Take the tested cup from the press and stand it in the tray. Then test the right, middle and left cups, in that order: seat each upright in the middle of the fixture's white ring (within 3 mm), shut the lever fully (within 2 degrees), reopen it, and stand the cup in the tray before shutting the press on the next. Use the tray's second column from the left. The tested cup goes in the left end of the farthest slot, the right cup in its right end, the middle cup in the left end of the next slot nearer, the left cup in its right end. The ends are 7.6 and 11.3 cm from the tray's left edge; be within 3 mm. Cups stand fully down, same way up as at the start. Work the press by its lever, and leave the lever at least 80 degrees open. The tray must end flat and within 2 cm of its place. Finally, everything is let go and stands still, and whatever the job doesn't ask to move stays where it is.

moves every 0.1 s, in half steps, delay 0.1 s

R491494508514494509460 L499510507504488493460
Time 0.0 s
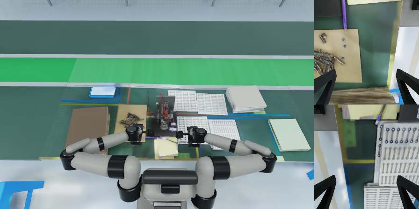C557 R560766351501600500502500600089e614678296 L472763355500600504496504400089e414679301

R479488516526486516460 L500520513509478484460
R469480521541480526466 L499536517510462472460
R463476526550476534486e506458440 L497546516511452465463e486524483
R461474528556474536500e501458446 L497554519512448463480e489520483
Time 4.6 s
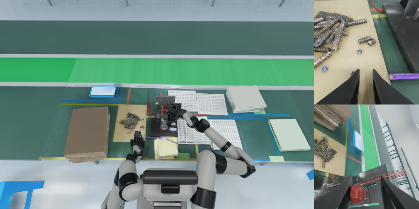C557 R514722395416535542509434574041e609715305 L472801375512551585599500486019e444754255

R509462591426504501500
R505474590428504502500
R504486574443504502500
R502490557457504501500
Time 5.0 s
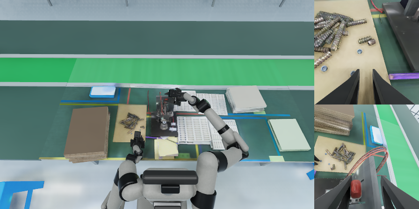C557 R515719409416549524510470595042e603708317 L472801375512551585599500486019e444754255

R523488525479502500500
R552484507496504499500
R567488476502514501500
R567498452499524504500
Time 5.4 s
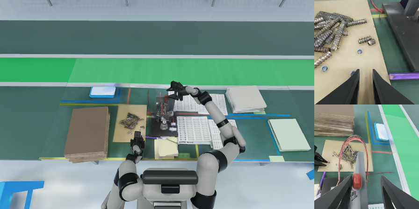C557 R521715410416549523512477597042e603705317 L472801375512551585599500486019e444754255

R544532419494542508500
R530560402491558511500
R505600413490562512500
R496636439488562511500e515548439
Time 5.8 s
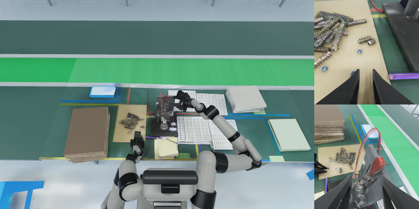C557 R526720394424542550546480587042e613708301 L472801375512551585599500486019e444754255

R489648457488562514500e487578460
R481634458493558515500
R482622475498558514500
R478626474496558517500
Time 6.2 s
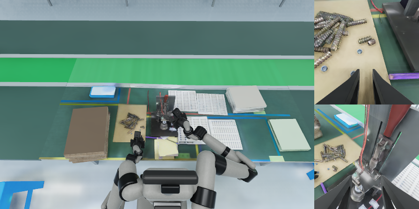C557 R522750386449537578581490558042e603732287 L472801375512551585599500486019e444754255

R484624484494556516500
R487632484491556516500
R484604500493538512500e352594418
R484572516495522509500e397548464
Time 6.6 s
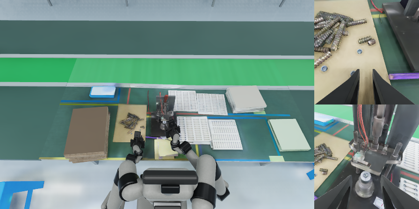C557 R520771384471537588595499532042e584754275 L472801375512551585599500486019e444754255

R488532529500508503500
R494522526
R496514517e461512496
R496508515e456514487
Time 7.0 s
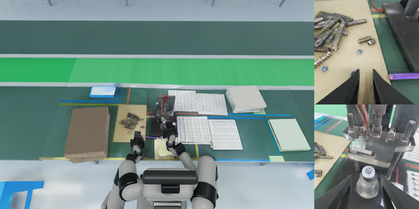C557 R518775389473535590596499529042e572759272 L472801375512551585599500486019e444754255

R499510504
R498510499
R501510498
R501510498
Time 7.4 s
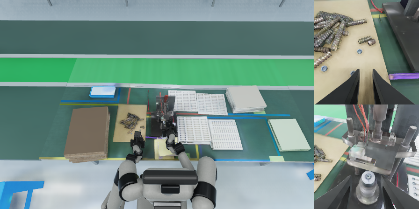C557 R518775390473535590596500529042e568760271 L472801375512551585599500486019e444754255

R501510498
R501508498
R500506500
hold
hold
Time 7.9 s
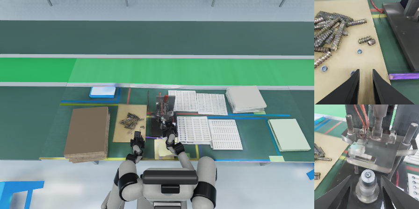C557 R518776389474536589596500529042e568760271 L472801375512551585599500486019e444754256

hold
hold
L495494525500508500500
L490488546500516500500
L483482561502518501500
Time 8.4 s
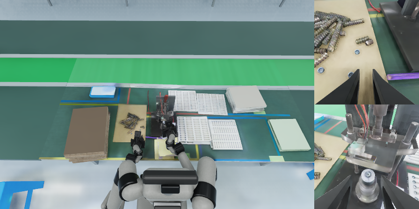C557 R518776389474536589596499529042e568761271 L472801378518551584598498480019e443754258

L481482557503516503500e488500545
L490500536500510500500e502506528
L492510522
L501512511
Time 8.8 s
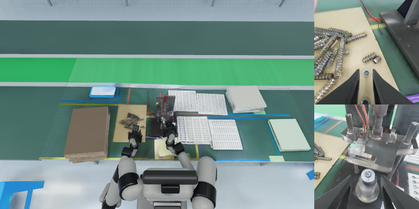C557 R518776389474536589596499529042e568761271 L469800386523551583596500473019e441754265

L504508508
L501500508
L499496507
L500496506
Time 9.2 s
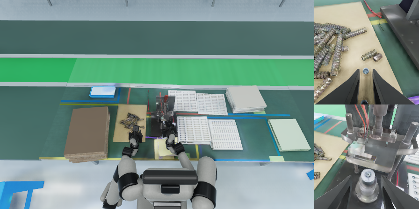C557 R518776389474536589596499529042e568761271 L470802386523552582596499473019e441755265

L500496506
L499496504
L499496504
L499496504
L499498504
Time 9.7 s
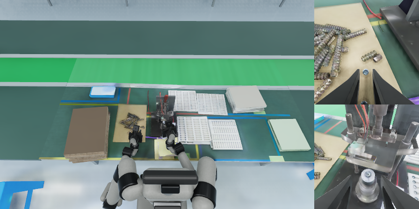C557 R518776389474536589596499529042e568761271 L470801387524551583596500473019e441755266

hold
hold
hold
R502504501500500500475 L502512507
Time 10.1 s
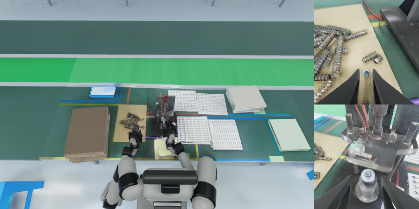C557 R518776389474536589596499529042e567761271 L470801387523551583596500473019e442755266

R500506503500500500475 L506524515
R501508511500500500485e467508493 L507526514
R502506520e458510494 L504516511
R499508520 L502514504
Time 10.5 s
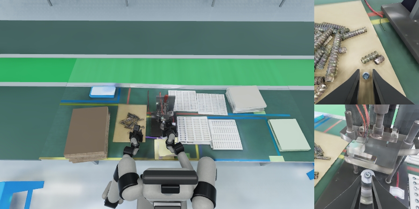C557 R518777392474536589596499529014e565761271 L470805390523550583596500473019e443756268

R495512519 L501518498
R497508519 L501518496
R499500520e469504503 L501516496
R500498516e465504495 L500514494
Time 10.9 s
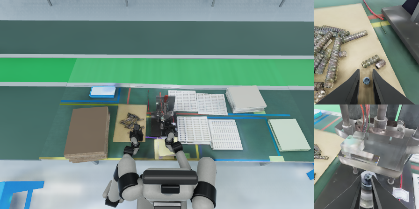C557 R517780395474537589596499529014e560762272 L471805391523549584596500473019e444756269

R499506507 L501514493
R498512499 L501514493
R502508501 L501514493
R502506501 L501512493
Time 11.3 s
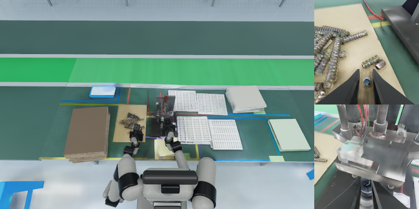C557 R517781396473536589596499529014e557762271 L471805391523549584596500473019e444756270

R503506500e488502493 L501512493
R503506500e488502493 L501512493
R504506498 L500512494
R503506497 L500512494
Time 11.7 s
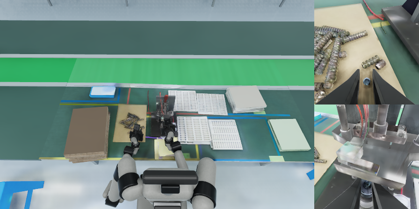C557 R516781396473536589596499529015e555763271 L471805391523549584596500473019e444756270

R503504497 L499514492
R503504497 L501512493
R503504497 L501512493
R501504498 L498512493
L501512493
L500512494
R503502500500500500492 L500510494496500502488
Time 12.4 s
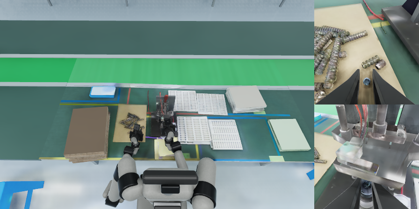C557 R516781396473536590596500529015e555763271 L471805391524549584596500473019e444756270

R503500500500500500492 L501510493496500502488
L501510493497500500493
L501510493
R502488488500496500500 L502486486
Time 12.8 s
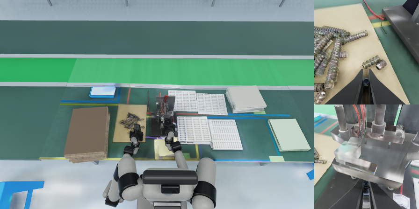C557 R517781396474535590596500528008e556763270 L470805391523549584596501473008e443756269

R504476480500494500500 L501462480
R523470460498488499500 L527442481501502498500
R541462451500484500500 L546428492508502499500
R586482460497482497500 L580420492514504496500
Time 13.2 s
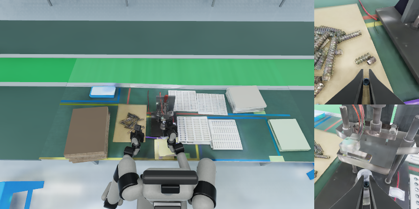C557 R523777389469537588594499534008e562762266 L476797387526550583596499471008e443756266

R610508475491478498500 L596420489514504496500
R619524514490480494500 L598422489513504497500e538514492
R599524544493478496500 L596416492515504497500e544516498
R587528573493478496500 L590416495517504496500
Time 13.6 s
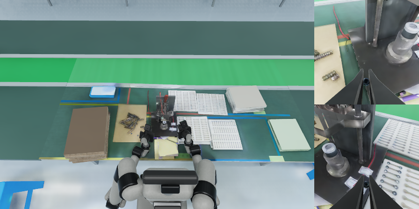C557 R545784389459546579589501546008e574759265 L498784383531544584594499465008e448757266

R592522590497482495500 L587424492514504496500
R567516588498482496500 L561452515513500497500e547514516
R554516579498484496500e542470590 L540472536511498499500e557518519
R525520563501490498500 L518496538506498500500
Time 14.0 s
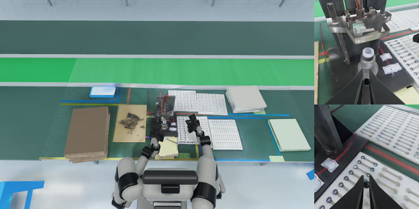C557 R562793404453552571584501555008e581756279 L512778383533539586593500464008e455759267

R502522554504494501500 L512498529
R479520537503496503500 L499492526506498500500
R478518526 L499490523507498498500e528506500
R484500523506496500500 L497484516507498498500e529506493
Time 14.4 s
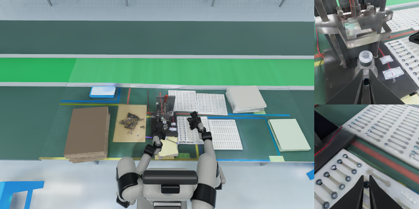C557 R564801409452553570583502556008e583754288 L515780386535539585593500462008e460761269

R488490524507498501500 L494484510
R489486517 L494488508
R487486513 L492488509
R488486511 L494486508
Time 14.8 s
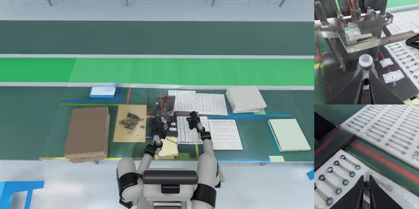C557 R563801411452552571583501556008e581754289 L515780387534538586593499463008e463762268

R489486509 L492486506
R489486509 L495490506
R489486509 L496492505
R492488509 L499494502
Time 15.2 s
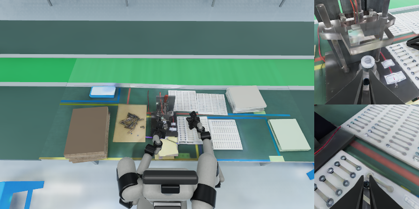C557 R562801411451551571583501556008e581754290 L514779387534537586593500464008e463762268

R495492506 L499496502
R497496503
hold
hold
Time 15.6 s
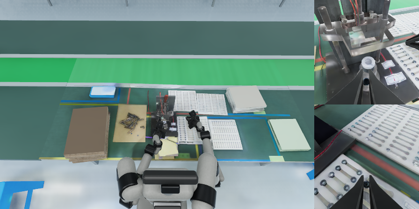C557 R562800412451550571582500557008e581754291 L514778387534537587593500464008e463762269

hold
R499506507 L508498515
R500510513 L517496530
R498510514 L525498539
R500506513 L528498539
R499506510 L518508525e534504515
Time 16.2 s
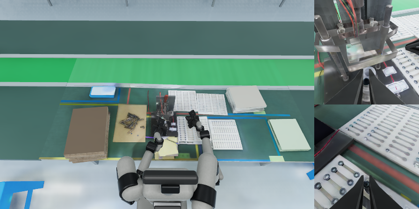C557 R562802415451550571582500557008e580753293 L517778394534536587593500464008e466762273

R500506506 L510510513e530504502
L506510505
L503512503
L500510503
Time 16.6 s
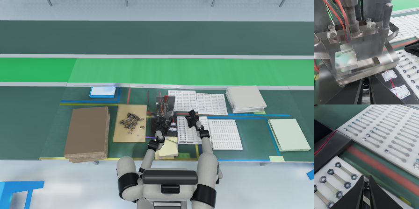C557 R562802415451550571583500556008e580753294 L518780395534536587593500464008e470762275

L502510501
L500506500
L501506498e511502496
L500504500e511502496
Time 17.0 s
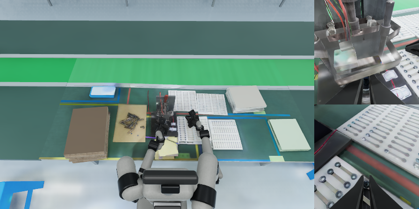C557 R562802415451550571583500556008e580753294 L518780396534536587593500463008e470762275

L501504498
L501504498
L501504498
L501504498
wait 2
R500500500498498499514 L501502498499500502514
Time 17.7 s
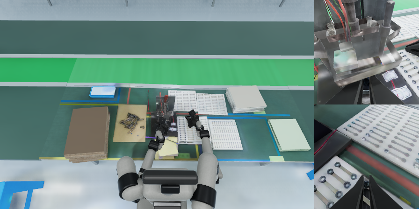C557 R562802415451550571583500556008e580753294 L519780396534536587593500464008e471763275

R500500500500498500514 L501502498499500502514
R500500500500500500510 L498502499499500502510
hold
hold
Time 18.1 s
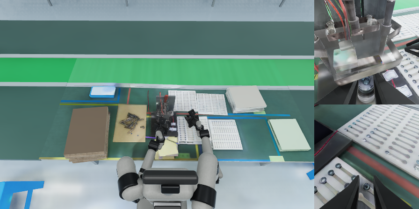C557 R561802416451550571582500557020e580753294 L518781396534536587593500464020e471763275

hold
hold
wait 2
L497490495
L495480488
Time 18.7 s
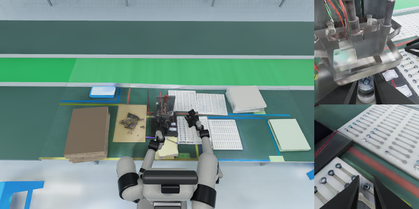C557 R561802416451550571582500557020e580753294 L518781396534537587593500464020e471762274

L489474473
L484476463
L484486466
L488496474
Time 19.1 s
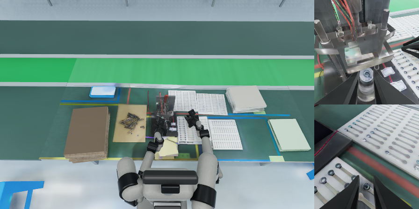C557 R561802416451550571582500557020e580753294 L516776390534536587593500464020e469762270

L493500486
L497498495
hold
hold
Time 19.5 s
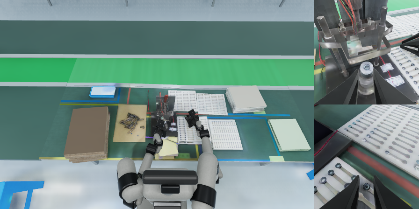C557 R561802416451550571582500557020e580753294 L515776388534537586593500463020e467762267

R502468494500498500535 L477488484
R505436488500496500535 L455480467
R492390485500482500522 L421504460494498500500
R481372482494468500500 L407536458489496501500
